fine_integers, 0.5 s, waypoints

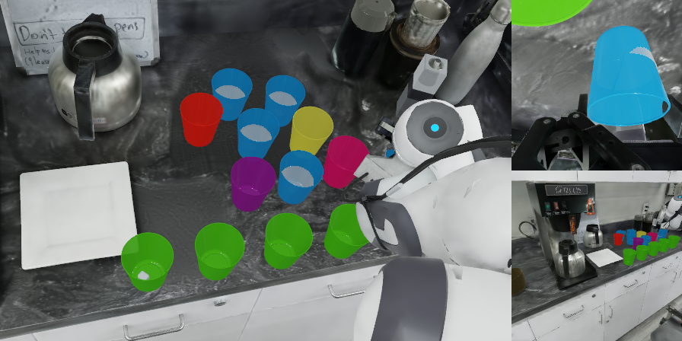R 636 -376 90, 41 -43 -80, 73 69 1, 73. Camera 178 164 854, 49 -26 -83, -24 -96 15
63581,-37552,8956,10073,23218,-3237,7286

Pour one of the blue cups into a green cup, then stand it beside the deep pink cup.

64391,-36777,7865,9367,23278,-3170,3364
